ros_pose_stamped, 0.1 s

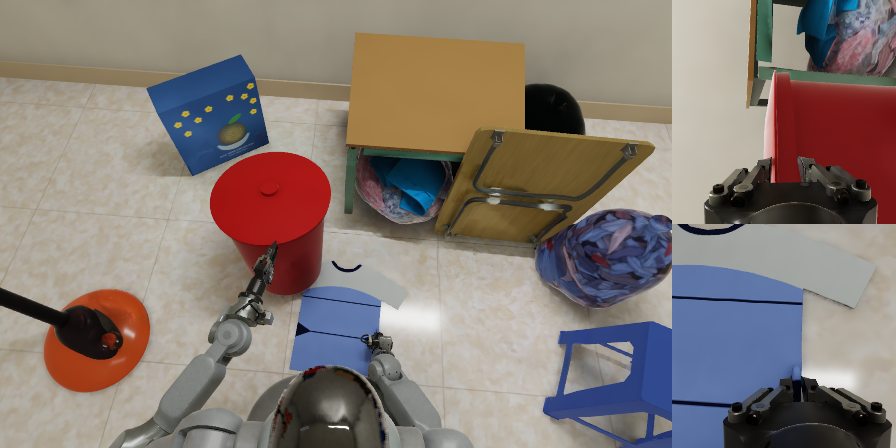R 386 -155 18, 56 0 -83, 1 -100 0, 9. L 520 208 479, 97 -21 -14, -16 -4 -99, 27. Camera 55 3 1588, 45 2 -89, 8 -100 1
right_pose: {position: {x: 0.3859, y: -0.1545, z: 0.0175}, orientation: {x: -0.956, y: -0.004, z: -0.292, w: 0.001}}
right_gripper: {position: 0.0090}
left_pose: {position: {x: 0.5198, y: 0.2077, z: 0.4786}, orientation: {x: -0.496, y: 0.571, z: -0.525, w: 0.390}}
left_gripper: {position: 0.0266}

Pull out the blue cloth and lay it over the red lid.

right_pose: {position: {x: 0.3855, y: -0.1543, z: 0.0172}, orientation: {x: -0.957, y: -0.003, z: -0.291, w: 0.002}}
right_gripper: {position: 0.0000}
left_pose: {position: {x: 0.5212, y: 0.2081, z: 0.4822}, orientation: {x: -0.494, y: 0.570, z: -0.527, w: 0.392}}
left_gripper: {position: 0.0000}
